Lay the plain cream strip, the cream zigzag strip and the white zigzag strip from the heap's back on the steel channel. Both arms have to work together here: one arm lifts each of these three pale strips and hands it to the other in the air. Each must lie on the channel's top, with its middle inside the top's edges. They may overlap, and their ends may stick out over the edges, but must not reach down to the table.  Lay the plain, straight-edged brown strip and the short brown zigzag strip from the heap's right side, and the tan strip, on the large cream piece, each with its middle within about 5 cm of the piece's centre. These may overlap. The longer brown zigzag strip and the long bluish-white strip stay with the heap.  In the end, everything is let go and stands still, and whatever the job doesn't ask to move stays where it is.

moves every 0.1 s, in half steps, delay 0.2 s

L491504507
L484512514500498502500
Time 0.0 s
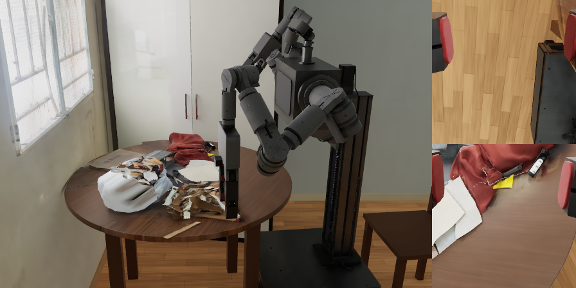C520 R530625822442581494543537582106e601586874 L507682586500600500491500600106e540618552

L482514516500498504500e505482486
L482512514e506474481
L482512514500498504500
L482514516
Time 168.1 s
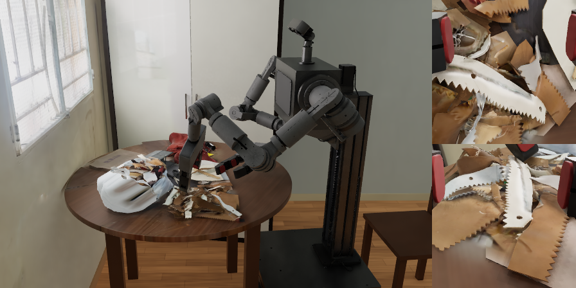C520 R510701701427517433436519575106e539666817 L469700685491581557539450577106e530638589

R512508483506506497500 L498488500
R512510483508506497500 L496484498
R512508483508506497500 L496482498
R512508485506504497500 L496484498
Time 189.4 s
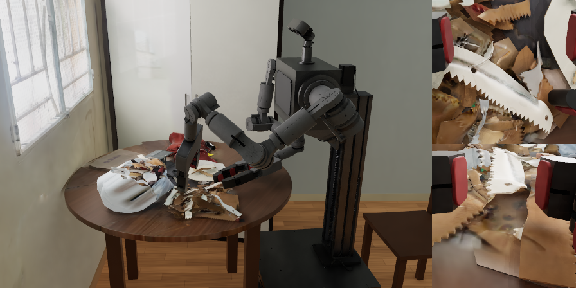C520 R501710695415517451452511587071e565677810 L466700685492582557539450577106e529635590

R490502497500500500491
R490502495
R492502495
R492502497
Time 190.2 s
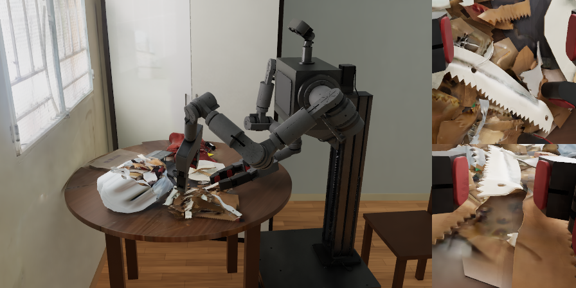C520 R498711695415517451452510587067e563677809 L466700685492582557539450577106e529635590

R494500497
R496500498
R496500498
R496502498
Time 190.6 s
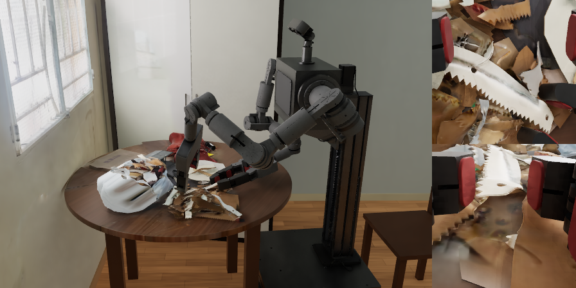C520 R497711694415517451452510587058e563676809 L466700685492582557539450577106e529635590

R496502498
R496502498
R496500498
R496500496
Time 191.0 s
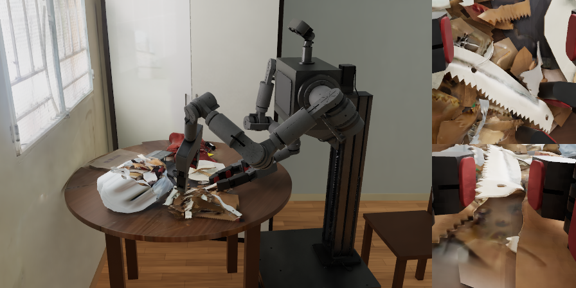C520 R496712694415517451452510587054e562676809 L466700685492582557539450577106e529635590

R496500496
R496500498
hold
hold
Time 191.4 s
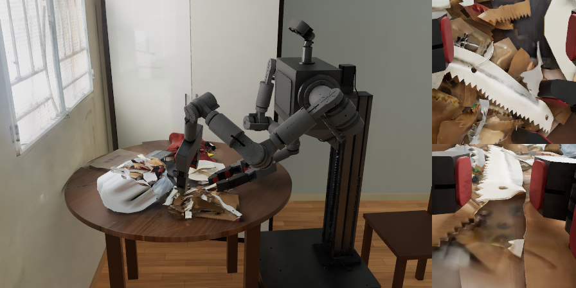C520 R495712693415517451452511587061e562676808 L466700685492582557539450577106e529635590

hold
hold
hold
hold
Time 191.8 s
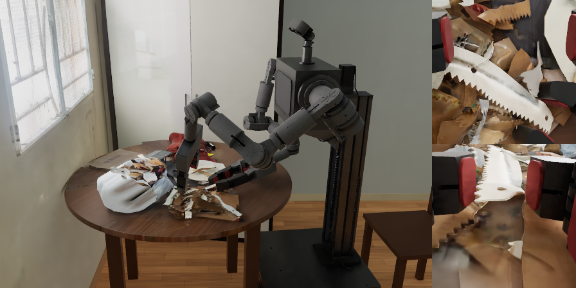C520 R495712693415517451452511587057e562676808 L466700685492582557539450577106e529635590

hold
hold
hold
hold
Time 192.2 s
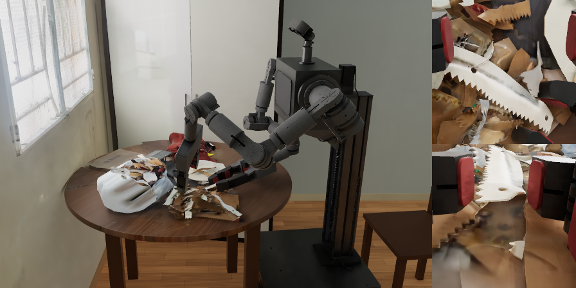C520 R495712693415517450452511587058e562676808 L466700685492582557539450577106e529635590

hold
hold
hold
hold
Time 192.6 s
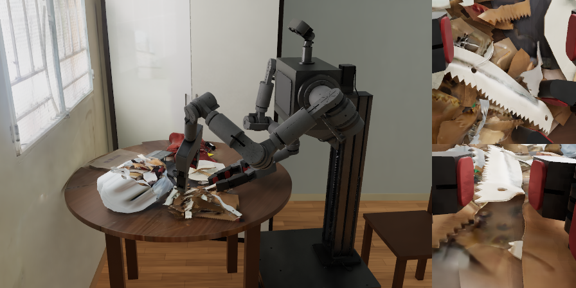C520 R495712693415517451452511587059e562676808 L466700685492582557539450577106e529635590

hold
hold
hold
hold
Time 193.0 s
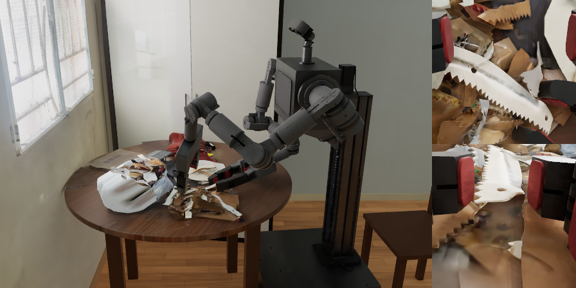C520 R495712693415517451452511587057e562676808 L466700685492582557539450577106e529635590

hold
hold
hold
hold
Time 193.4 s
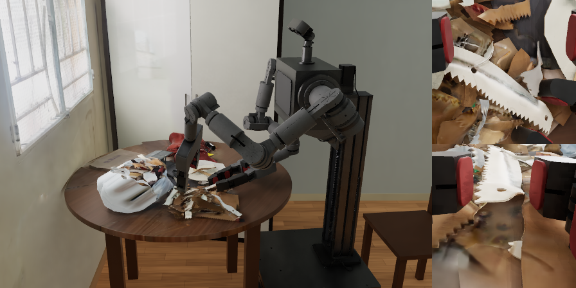C520 R495712693415517451452511587059e562676808 L466700685492582557539450577106e529635590

hold
hold
hold
hold
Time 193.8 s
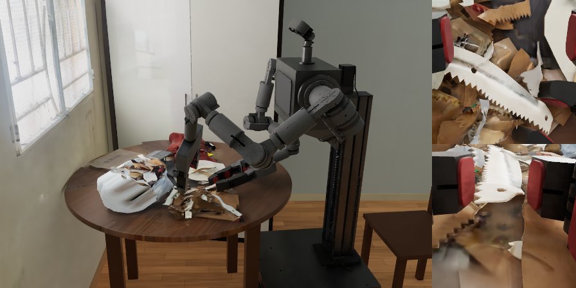C520 R495712693415517451452511587057e562676808 L466700685492582557539450577106e529635590

hold
hold
hold
hold
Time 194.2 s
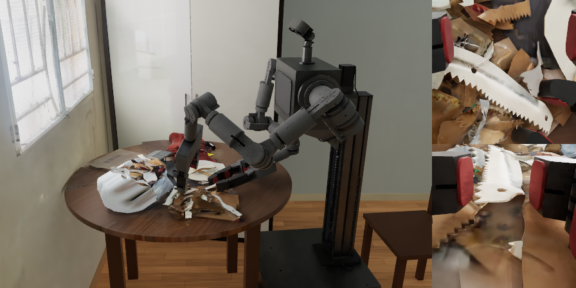C520 R495712693415517451452511587058e562676808 L466700685492582557539450577106e529635590

hold
hold
hold
hold
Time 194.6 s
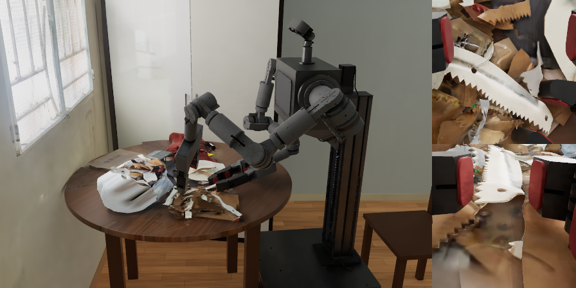C520 R495712693415517451452511587059e562676808 L466700685492582557539450577106e529635590

hold
R500498500500500500492
R498496500500500500492
R496496498500500500460
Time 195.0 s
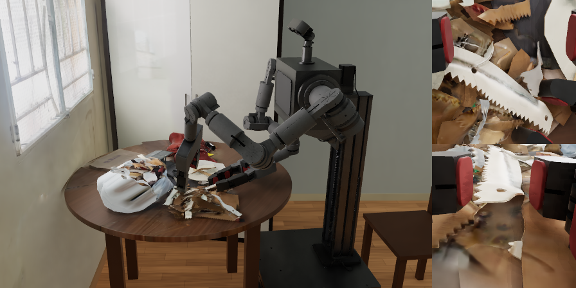C520 R495712693415517451452511587057e562676808 L466700685492582557539450577106e529635590

R494498497500500500460
R492498495500500500477
R492498495
R492498495 L500498500
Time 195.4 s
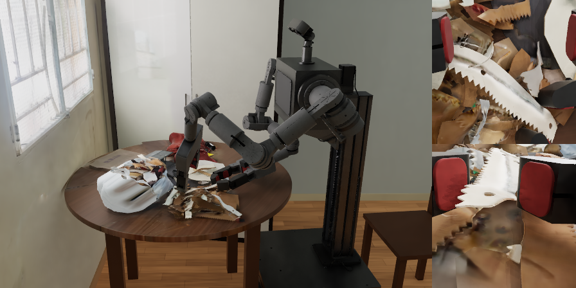C520 R494712693415517451452510587012e561676808 L466700685492582557539450577106e529635590

R492498495 L500494500
R496494498 L500484498
R500490500 L501474494
R500492500 L500482496
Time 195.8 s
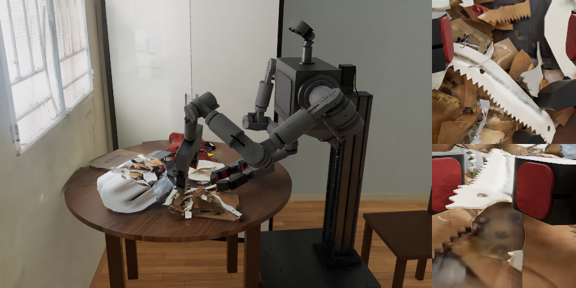C520 R493711692415518451452510587009e560676808 L466699685492582557539450577106e529635590

R500492500 L501482494
R500488500 L501476490
R498486500 L501474490
R500486500 L501474490
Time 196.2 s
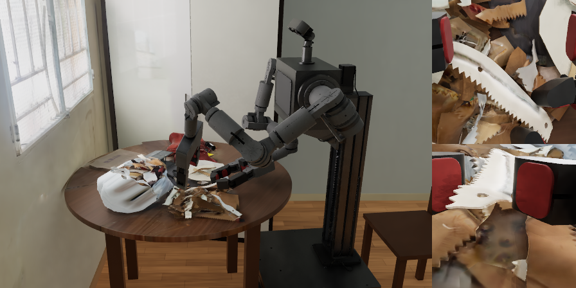C520 R493709691415517450452510587009e560676807 L466695684492582557539450577106e528633589

R500490500 L499480494
R500476500 L502462484
R500458500 L503438472
R500450500 L502432466
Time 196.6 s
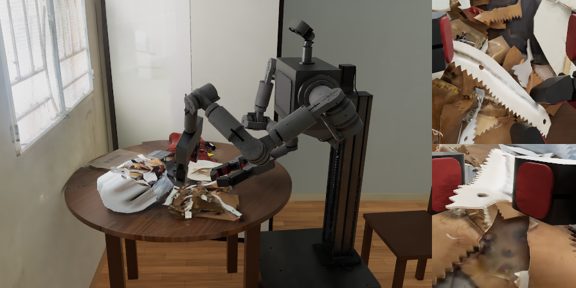C520 R493706691415518450452511587009e559676808 L466690682492582557539450577106e527630588

R498448502 L504434464
R500472502 L502462478
R500494500 L501490494
hold
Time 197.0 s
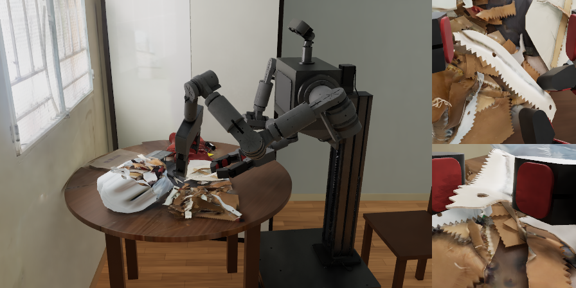C520 R493695691415517450452511587009e558675808 L466675675491581557539450577106e526623584

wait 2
R500496502500494504500 L503496494503506506500
R499490506499488508500 L505492490507514513500
R499486510501486510500 L510492485508520519500
R501484510501484512500 L512488481512524523500
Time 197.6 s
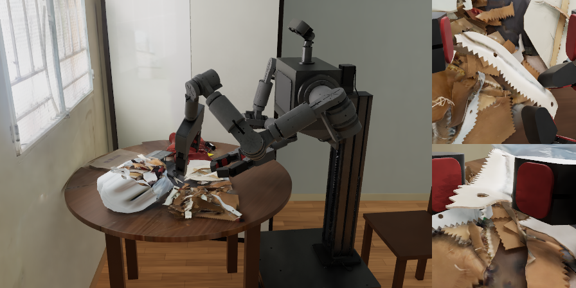C520 R493696691416516448449510585009e556674811 L467675674491581558543450575106e527624582

R501486510501482512500 L512488479512526523500
R499486512503480514500 L510488481512524523500
R497484514501478514500 L512488483511524525500
R497484514501480514500 L514490483511526525500
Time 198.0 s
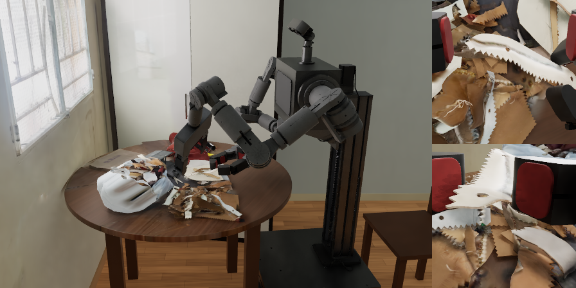C520 R493693694422509438438504578009e548669822 L470673670490574566564454561106e531631574

R498486516503480514500e451450541 L513492487512526523500
R498488518503478514500e452446539 L513492489512524523500
R494488519500480516500 L515492494514524524500
R496488518500480516500 L515494496514526524500
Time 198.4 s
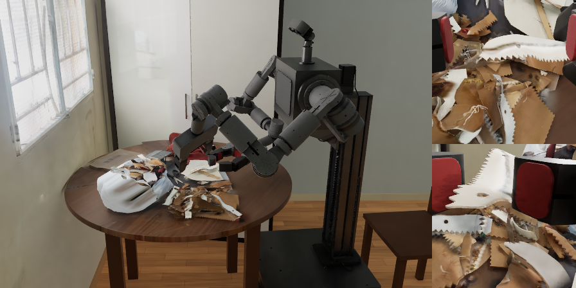C520 R493689696433502426426497567009e538659832 L473671667490566574583464543106e537636569

R498488516503480514500 L514494497512526523500
R496488518503480514500 L516494500511526525500
R496490518501480514500 L518498504512524523500
R498490516501480512500 L515500506510522521500
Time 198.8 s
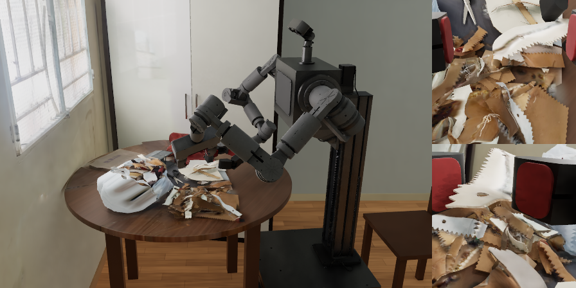C520 R492687700444496417418488556009e531648840 L475669666494557582595477523106e540640567

R499492510501486508500 L510500503506514515500
R497492510501490508500 L510500503507512513500
R499494512501488510500 L511500507509516513500
R499494510499488510500 L511500507507516513500
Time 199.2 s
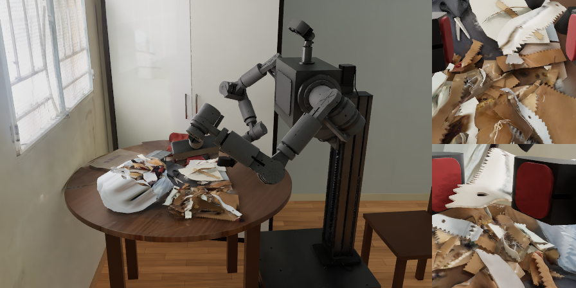C520 R491686703455493411413480545009e527641843 L477669666498551586599491508106e541641567

R499494506499492506500 L508500505505510511500
R502496504500492504500 L508500505505508509500
R501494506500492504500 L508500505503510508500
R499494506502492504500 L508500505503510508500
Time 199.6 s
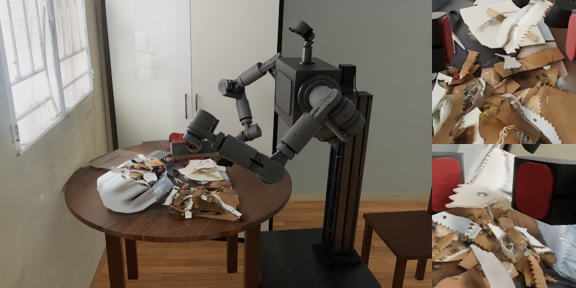C520 R491685706462491408411475539009e525638843 L479669667502547588600499499106e541642568

R499496506502494504500 L506500505505508509500
R499496506499494506500 L506500505503508506500
R500496504500494504500 L506500505503506506500
L504500504501504506500
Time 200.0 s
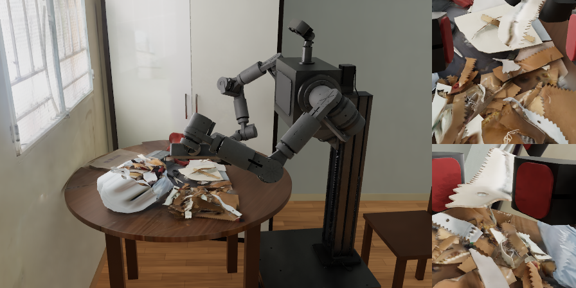C520 R491684707467490406410472534009e523635843 L481670668505545589600505492106e540641569

R500498502500496502500 L504502504502504504500
R500498504 L504500504504504504500
R500496502500496502500 L504500502502504504500
R500498502500496504500 L504500502502506504500
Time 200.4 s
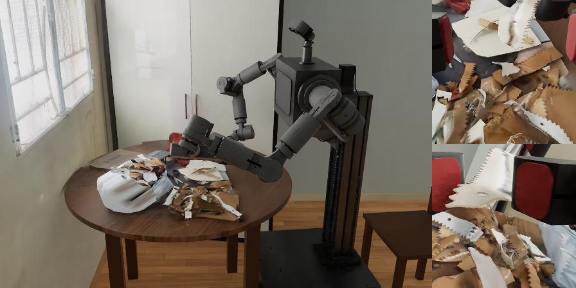C520 R490684708470489405410470531009e522634843 L482670669506544590599509489106e540641570

R502498504500496504500 L504500502502506504500
R502498502e485490488 L504500504502504504500
R500498502500496502500e485490486 L504500504504504504500
R498496502500496502500 L504500502504504504500
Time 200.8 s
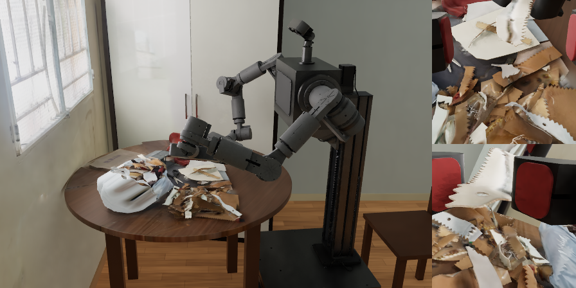C520 R491684708474489404410468528009e521634842 L482670670508543590598513485106e539641571

R500496502500496502500 L504500502502504504500
R500498504502496502500 L504500504502506504500
R500498504502496502500 L504502504502506504500
hold
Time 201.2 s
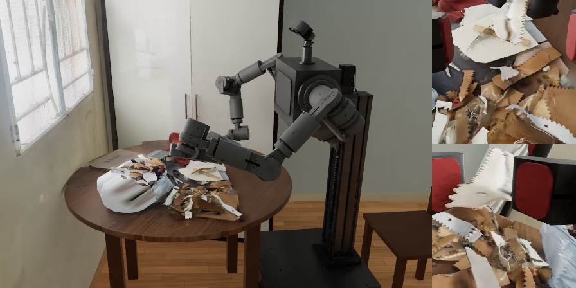C520 R490683709476488404410467527009e519632840 L483670670510541591597515482106e539641571

Re491498487
Re491500487
hold
hold
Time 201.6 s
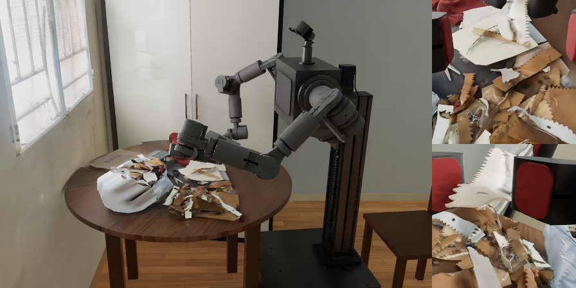C520 R491683709478489403409466525009e518631839 L483670671511541591597517481106e538640572

hold
hold
hold
hold
hold
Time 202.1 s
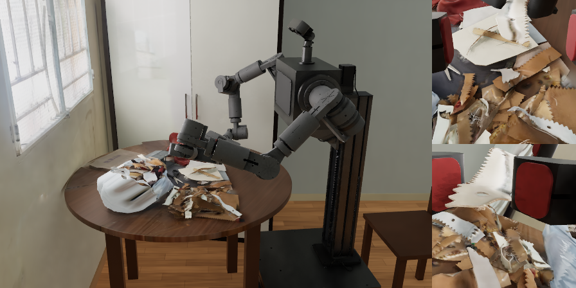C520 R491683709478489403409466525009e518631839 L483670671511541591597517481106e538640572

L503504510500500500491
L504508523500500500491
L505508527
L504506519500500500508
L504508519498500500496
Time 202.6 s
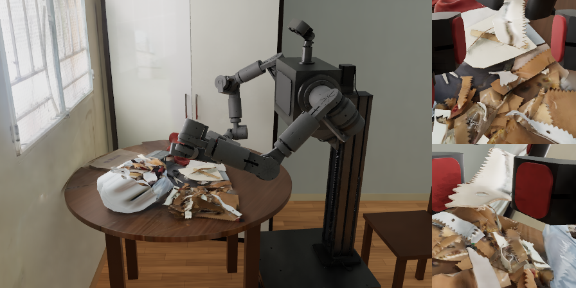C520 R491683709478489403409466525009e518631839 L485671674512541591596517480092e538641573

L504510523498500500489
L503508524
L504506521
L504508517
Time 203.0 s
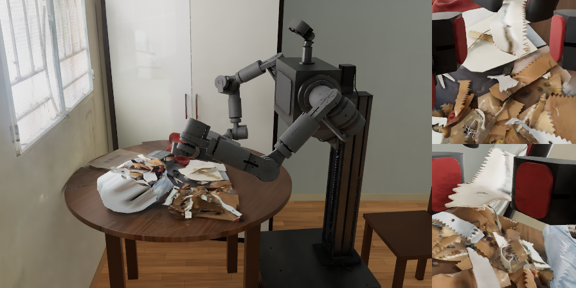C520 R491683709478489403409466525009e518631839 L486673679512542590596517479076e539644575

L502508516498500498496
L502506516498500498489
L503506514
L503506512
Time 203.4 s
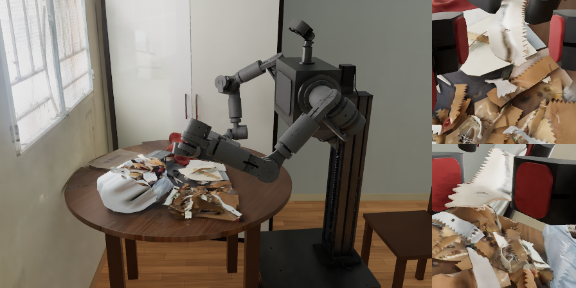C520 R491683709478489403409466525009e518631839 L486674682512542590596516479080e539645577

L501504508500500500509
L501504508
L501504508500500500491
L501504508500500500491
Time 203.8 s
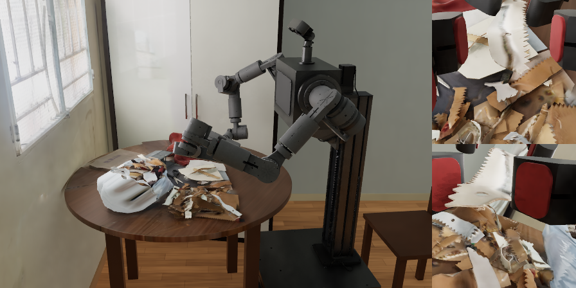C520 R491683709478489403409466525010e518631839 L487675684512542590596516479084e539646578

L501504508
L501504508500500500509
L499502506500500498508
L500502504500500498460
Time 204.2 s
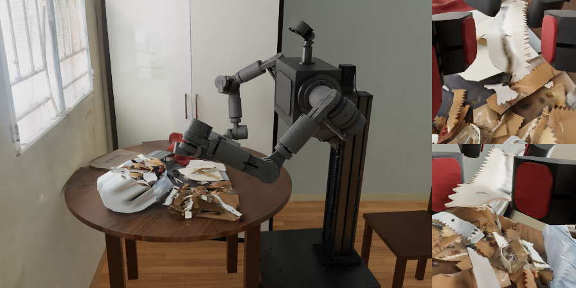C520 R491683709478489403409466525010e518631839 L487676686512542590596517479072e539646579

L499502506500500500460
L500502504500500500474
L502502502500500500488
L500502504500500500492
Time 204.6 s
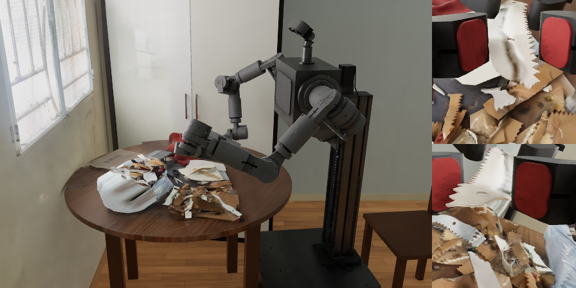C520 R491682708478488403409466524010e518631839 L488676688514542590596516478024e539647580

L500504504500500500492
L500502504500500500492
L500502504
L500502504
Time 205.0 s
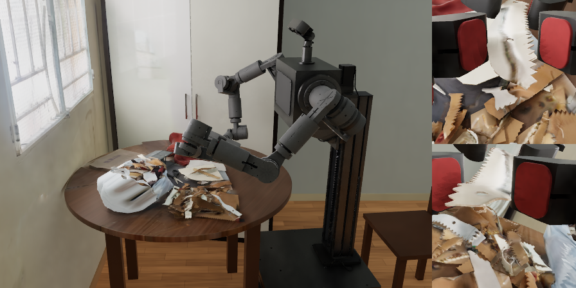C520 R491682708478488403409466524010e518631839 L488677688513542590596516478023e539647580

L500502504
L500502504500498500495
L500502504
L500502504
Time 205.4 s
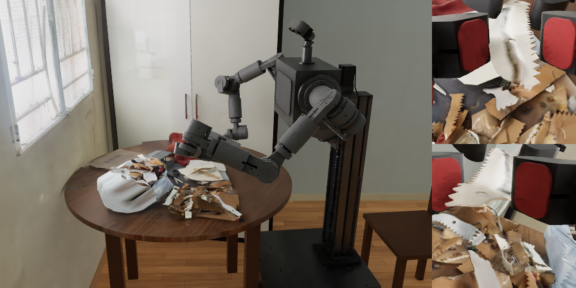C520 R491683709478488403409466524010e518631839 L487677689513542590596517479019e539647580

hold
L500502502
hold
L500500502500500500506
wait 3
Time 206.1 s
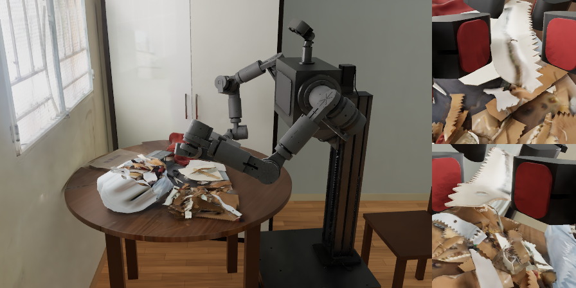C520 R492683709479489403409466524010e518631839 L487678690512542590596516479015e540648581

R500500500500500500540
R500500500500500500540
R500500500500500500514
R500500500500500500505
R500500500500500500505
R500500500500500500505
